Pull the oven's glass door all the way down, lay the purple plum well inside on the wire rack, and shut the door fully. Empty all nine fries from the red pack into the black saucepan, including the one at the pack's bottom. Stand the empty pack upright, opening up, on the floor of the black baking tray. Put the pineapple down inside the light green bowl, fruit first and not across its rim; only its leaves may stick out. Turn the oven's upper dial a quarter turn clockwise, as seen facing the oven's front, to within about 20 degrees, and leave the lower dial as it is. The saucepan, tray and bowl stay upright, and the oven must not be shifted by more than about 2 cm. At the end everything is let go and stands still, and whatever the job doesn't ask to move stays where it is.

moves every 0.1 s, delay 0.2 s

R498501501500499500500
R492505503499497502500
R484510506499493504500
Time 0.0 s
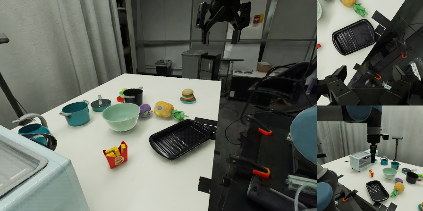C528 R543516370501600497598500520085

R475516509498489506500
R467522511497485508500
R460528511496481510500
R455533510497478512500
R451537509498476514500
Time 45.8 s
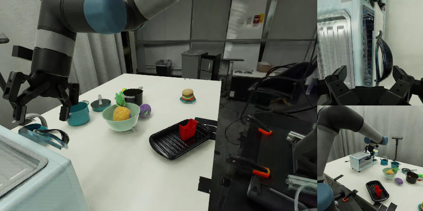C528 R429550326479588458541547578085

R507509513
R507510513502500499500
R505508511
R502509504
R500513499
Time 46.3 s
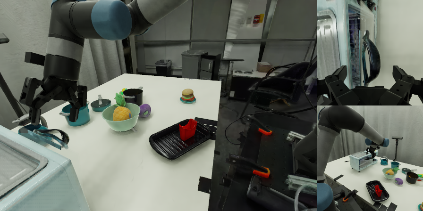C528 R431554331480590460541545580085

R499516495
R498516495
R499516496500500499488
R500517497500500500488
R501518497500500500489
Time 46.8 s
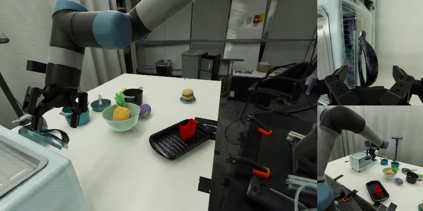C528 R431560330480590461541544580085

R500516497
R503513502497501500500
R506511508494502502500
R507509510494502502500
R506509510495503503500
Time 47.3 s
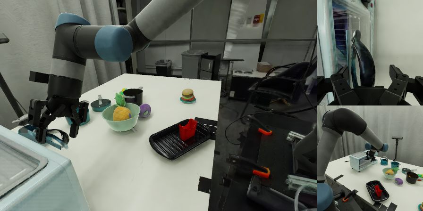C528 R431566330479589459541546579073

R506510511495505503500
R506510511494505503500
R506509511494505502500
R506510510494505502500
R506510510495505503500
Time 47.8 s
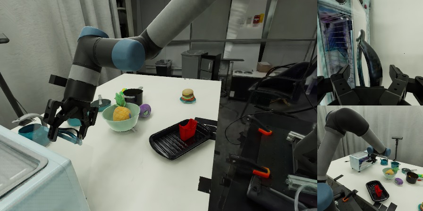C528 R433570334472583453542555572073

R505511509495505503500
R505512510494505503500
R505511509495505503500
R505511509495505503500
R505512508495506503500
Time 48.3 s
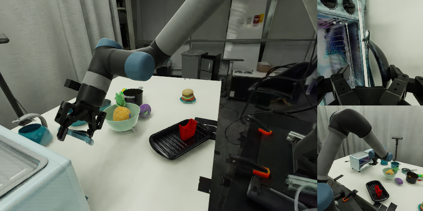C528 R435574338464578448544563564073

R505512508494505503500
R504512507494505503500
R504513507494505504500
R504513506495505503500
R504513506495505504500
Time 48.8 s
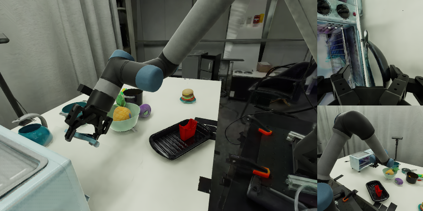C528 R436579341456571445544571555073

R503514506495505504500
R503513506495505503500
R503513505495503503500
R503514504495502504500
R503513504495501504500
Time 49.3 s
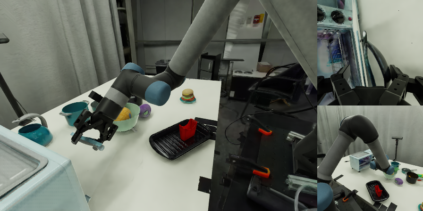C528 R437584343447564443543577547073

R505512506497500502500
R506511509
R506512511
R507507513
R508504515
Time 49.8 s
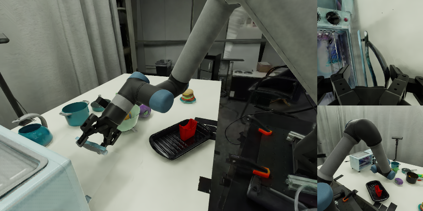C528 R438590345445559441540581543073

R508501516
R505500511
R504484507
R503468506
R501450502
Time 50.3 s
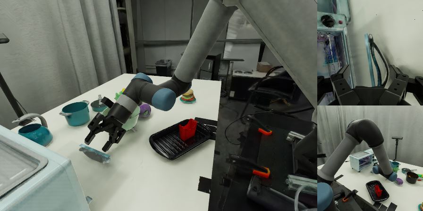C528 R441592350445559440540581543073

R498443497
R502439505506497503506
R508440517512493507506
R515445531516490509512
R518450537515490509506
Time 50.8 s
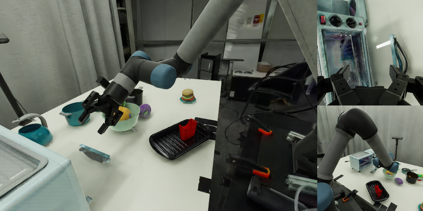C528 R442570352445560441538580547076

R520454542515490509506
R520456544515489509500
R521458545515489508500
R521460545515488508500
R514474529510493505500
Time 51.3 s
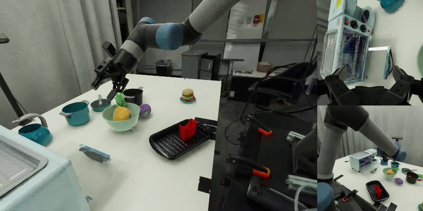C528 R450549368446566447517570569085

R506487513505497503500
R501497502
R501497501
R502498501
R502498501
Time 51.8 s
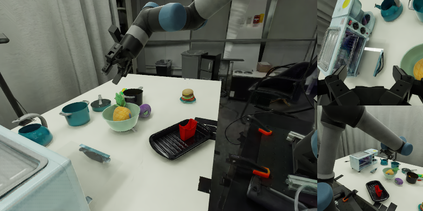C528 R454541377447568450507563578085

R501498501
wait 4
R501501502
R502504506502498501500
R503509512504496502500
R504515519507493503500
R506520525509491504500
R508524530511489505500
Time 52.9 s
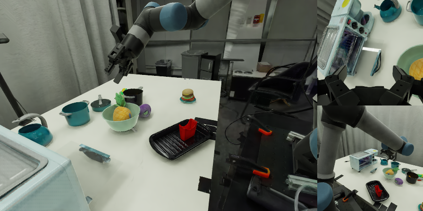C528 R455542380447569451503560580085

R510527533512487506500
R511530536513486506500
R514532539513484507500
R516533540514484507500
R518534540514482507500
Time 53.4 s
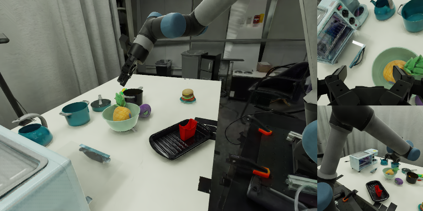C528 R460553395450573454482543588085

R518535539514482506500
R520535539513482506500
R520534536512483506500
R521533534511483505500
R520531530510483505500
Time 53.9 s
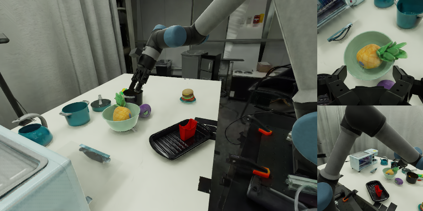C528 R468567412454578458454520586085

R519528527509485504500
R517524523507487504500
R514520519506490503500
R510516513504492502500
R506511508503495501500
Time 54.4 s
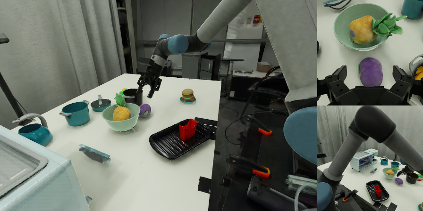C528 R477579425458581459434503575085

R503507503
R501504501
R500504500
R500504500
R500504500
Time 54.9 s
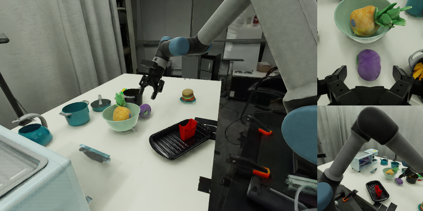C528 R479581428459582460429500571085

R500502500
hold
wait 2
R498505498500496500500
R496511496500492500500
R496511495500492500500
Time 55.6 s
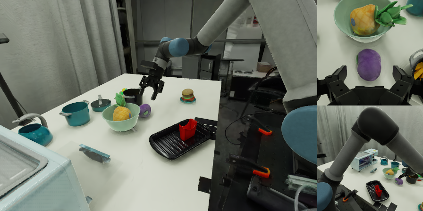C528 R479583428460582459429500570085

R496511495500496500500
R496512495
R496512495
R496512494
R496513494
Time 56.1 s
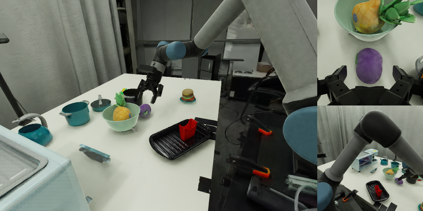C528 R478588427463582457424500565085

R496512494
R496512494
R496513493
R496513493
R496513493
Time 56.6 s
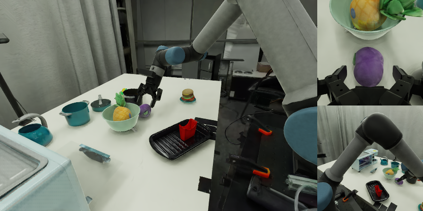C528 R477593425463582457424500565085

R496514492
R496513493
R497509494
R497507495
R498504495499500500460
